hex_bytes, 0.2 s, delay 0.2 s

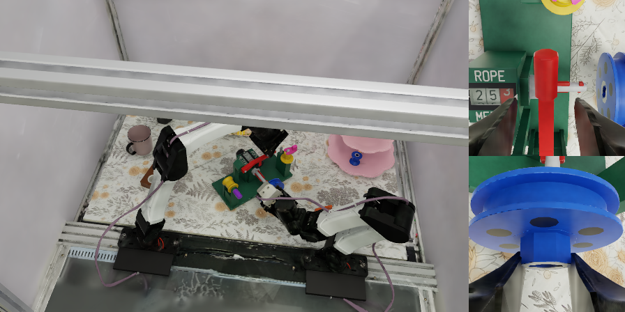R 139 1186 760, -36 33 88, 70 -53 48, 32. L 108 1065 873, 43 86 28, 55 0 -83, 42. Camera 1262, 0 78 62, 100 0 0

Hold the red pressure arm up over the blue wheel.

7FB8007FD7FF7FE7FDFEA7FA800803800800800831
